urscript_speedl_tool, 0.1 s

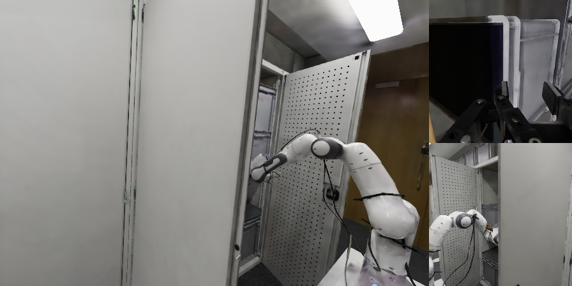R 232 409 1217, -38 76 53, 44 65 -61, 46. Camera 832, 1 9 100, 100 -9 0

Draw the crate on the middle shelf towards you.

speedl(in_tool([0.000, 0.000, 0.000, 0.00, 0.00, 0.00]), a=5)
rq_move(121)
